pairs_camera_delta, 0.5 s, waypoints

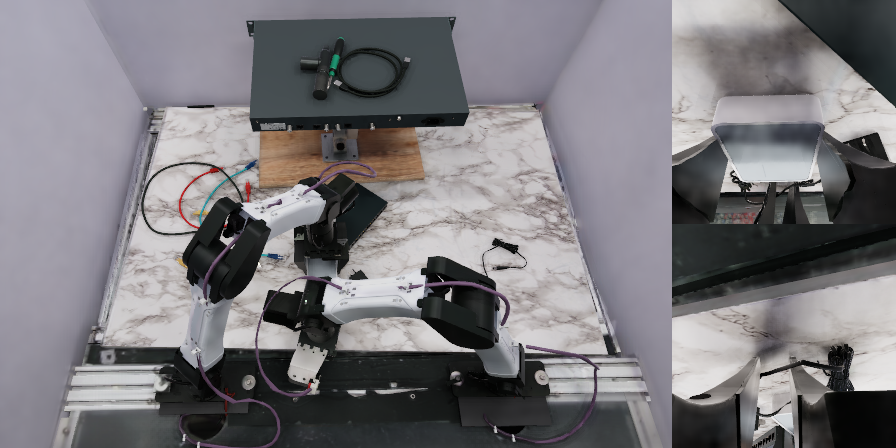R -21 222 963, 1 49 87, -97 -21 13, 23. L -33 100 1029, 0 50 87, 100 -4 2, 70. Camera 965, 0 -49 -87

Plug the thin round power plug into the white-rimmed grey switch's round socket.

R: position x=+13 y=-16 z=-20 rotation rx=+0.0 ry=+14.0 rz=+24.4 grip=+5 | L: position x=-4 y=-16 z=+12 rotation rx=+0.0 ry=+0.3 rz=+0.5 grip=-11
